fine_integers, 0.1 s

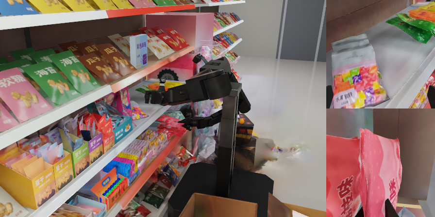R 281 -200 -212, 98 11 -13, 13 1 99, 13. L 248 300 141, 71 -67 -21, -70 -69 -18, 99. Camera -393 1723 644, 36 -87 -34, -92 -38 0
28061,-20026,-21225,12513,13937,12215,1305,24764,30030,14114,19633,-10022,17031,9922

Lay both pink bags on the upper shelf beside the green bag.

28060,-20032,-21221,12509,13931,12219,567,24750,30728,13904,19722,-10051,16995,9963
